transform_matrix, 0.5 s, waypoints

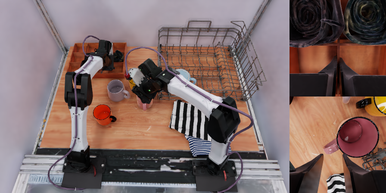R 290 23 156, 21 49 -85, 91 -41 -1, 35. L 564 245 32, 58 1 -81, 1 -100 0, 4. Camera -166 -1 948, 50 3 -86, 2 -100 -2
right matrix: 0.356 0.911 0.208 0.290 0.768 -0.412 0.490 0.023 0.532 -0.015 -0.846 0.156; gripper: 0.035
left matrix: 0.811 0.010 0.585 0.564 0.007 -1.000 0.007 0.245 0.585 -0.002 -0.811 0.032; gripper: 0.004

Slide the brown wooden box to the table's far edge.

right matrix: 0.425 0.828 0.367 0.284 0.634 -0.561 0.532 0.060 0.647 0.006 -0.763 0.169
left matrix: 0.806 -0.003 0.592 0.564 -0.004 -1.000 0.000 0.244 0.592 -0.002 -0.806 0.036; gripper: 0.000
